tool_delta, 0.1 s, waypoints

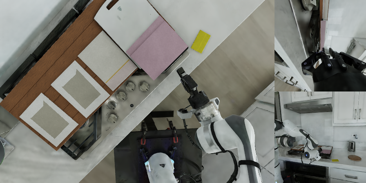R 210 648 -18, -50 25 83, -18 -97 19, 24. Camera 759, 4 99 -16, 100 -4 0

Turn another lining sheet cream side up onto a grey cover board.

R511482516500496500499
